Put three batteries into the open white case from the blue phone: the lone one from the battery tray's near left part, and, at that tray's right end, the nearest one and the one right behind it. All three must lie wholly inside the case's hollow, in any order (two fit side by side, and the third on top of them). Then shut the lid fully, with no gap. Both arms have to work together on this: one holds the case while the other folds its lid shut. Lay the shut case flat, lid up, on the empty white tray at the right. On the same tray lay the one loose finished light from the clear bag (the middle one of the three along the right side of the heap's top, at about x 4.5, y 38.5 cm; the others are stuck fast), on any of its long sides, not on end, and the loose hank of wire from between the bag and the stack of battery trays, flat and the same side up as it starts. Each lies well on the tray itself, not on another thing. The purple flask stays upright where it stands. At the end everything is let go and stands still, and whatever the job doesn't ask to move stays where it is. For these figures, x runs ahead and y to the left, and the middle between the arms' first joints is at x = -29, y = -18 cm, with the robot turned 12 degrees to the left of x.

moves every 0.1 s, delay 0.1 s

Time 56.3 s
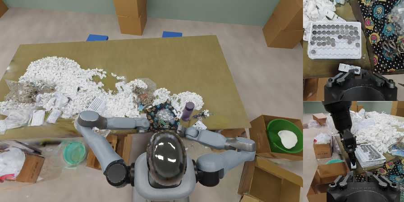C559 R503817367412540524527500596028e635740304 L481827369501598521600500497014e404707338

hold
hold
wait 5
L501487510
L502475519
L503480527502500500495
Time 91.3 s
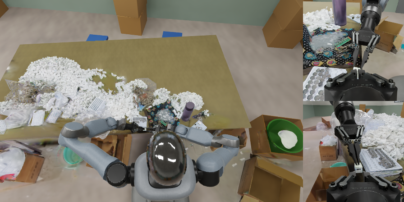C559 R483824369409537517519500598017e620754313 L482820369582558506507500400004e386705319

L500502501
L500502501
L500503500
L500503500
L500504500
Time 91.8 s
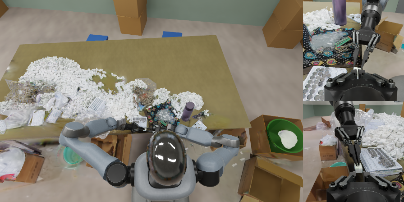C559 R483824370409537517519500598017e621754313 L482820369582557506507500400004e386706320

L500500500
R498499499 L500500500
R498499499
R499499499
L500491500
L500482500
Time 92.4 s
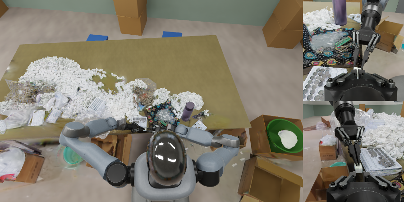C559 R483824370409537517519500598017e621754313 L482820369582558506507500400004e386706320

L500486500
R501502500 L501495499
R501502500
R501502500
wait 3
R509494501 L496497500
R518486501 L493494501
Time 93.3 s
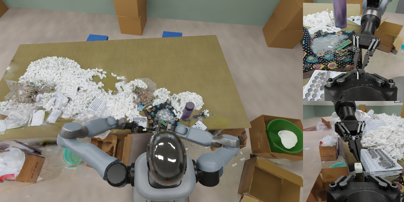C559 R483823369409537517518500598017e621753312 L482816369582557506507500400004e385703318

R527481504501502500500 L490492502
R530479504501503500500 L490490502
R531480503500503500500 L489490502
R532486504500506501500 L490490503500500500540
R534492506501509501500e517489475 L489491503500500500540
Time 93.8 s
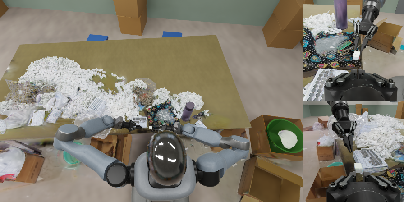C559 R498815372410537522523500597017e631745307 L477812370582557506507500400010e382701314

R535497503500510500500e516490473 L488491503501500500534
R520497501500505500500 L492495503501500500515
R520498501500505500500 L493494502500500500505
R529498504500509501500 L491492502
R538501504499511500500 L488491504
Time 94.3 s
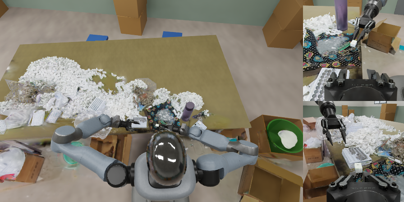C559 R512814374414537535537499593017e637740298 L473808370582557505506500400049e380699310

R521500502500506500500 L492495503
R521498501500505500500 L492495503
R530498502500507500500 L490493502
R538501502500508500500 L487491504
R521500500500505500500e505494487 L492494503
